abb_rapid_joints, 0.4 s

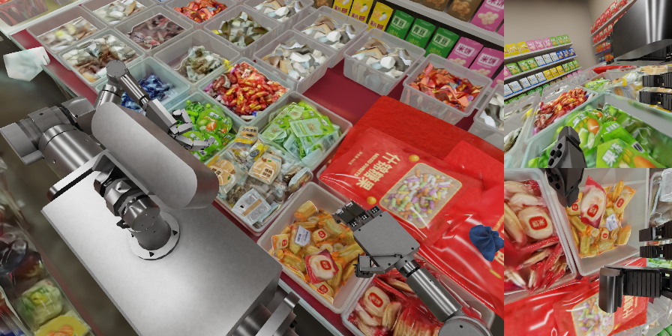R joints -74 26 -150 135 90 -4 115, 354 -233 244, 5 0 -100, -76 -64 -4, 123, tips -61 -29 152, -102 -168 146, -79 -190 142, -6 -90 65. L joints -81 -47 -129 91 -113 -124 -12, 366 430 217, 93 3 -37, 4 -100 1, 129, tips -62 47 147, -95 192 126, -74 219 119, -11 105 32. Camera -22 -199 1009, 40 37 -84, 67 -74 0
T_ROB_R: MoveAbsJ [-74.4,26.1,-149.6,134.7,90.3,-4.3,114.9], vmax, fine, tool0;
T_ROB_R: g_MoveTo 123.2;
T_ROB_R: Set_thumb [-60.9,-28.7,151.9];
T_ROB_R: Set_index [-101.7,-168.0,146.3];
T_ROB_R: Set_middle [-78.5,-190.2,142.3];
T_ROB_R: Set_ring [-5.6,-90.4,64.7];
T_ROB_L: MoveAbsJ [-80.7,-46.8,-129.2,90.5,-112.7,-123.8,-12.2], vmax, fine, tool0;
T_ROB_L: g_MoveTo 129.0;
T_ROB_L: Set_thumb [-61.6,47.1,146.7];
T_ROB_L: Set_index [-94.7,191.9,126.0];
T_ROB_L: Set_middle [-73.6,218.8,119.3];
T_ROB_L: Set_ring [-11.0,104.6,32.3];

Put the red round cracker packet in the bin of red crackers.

T_ROB_R: MoveAbsJ [-76.4,28.0,-145.4,134.6,92.4,-9.4,113.5], vmax, fine, tool0;
T_ROB_R: g_MoveTo 123.0;
T_ROB_R: Set_thumb [-60.4,-28.3,151.8];
T_ROB_R: Set_index [-101.9,-168.3,146.2];
T_ROB_R: Set_middle [-78.7,-190.4,142.2];
T_ROB_L: MoveAbsJ [-81.1,-46.7,-129.1,90.5,-112.8,-123.8,-12.5], vmax, fine, tool0;
